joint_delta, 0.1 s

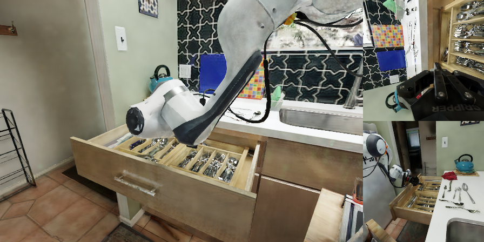R joints 6 24 22 -115 -74 93 52, 582 18 29, 23 -90 -37, -8 36 -93, 0. Camera 137 522 298, 67 -66 -34, -70 -71 0

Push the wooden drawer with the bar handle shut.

R531525517543538451494500
